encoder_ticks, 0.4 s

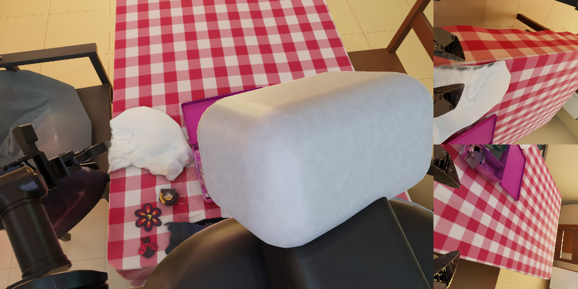R joints 31 -7 -59 -138 -1 42 77, 272 -447 201, 76 30 -57, 36 -93 -1, 92. L joints -14 21 19 -80 10 60 -57, 510 324 31, 59 -61 -53, -24 -76 61, 35. Camera 14 86 861, 46 -10 -88, -20 -98 0
2402,1972,1375,478,2035,2531,2926,92,1890,2292,2264,1143,2166,2730,1399,35

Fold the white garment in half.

2402,1972,1375,478,2035,2531,2926,92,1888,2282,2260,1142,2161,2726,1413,33
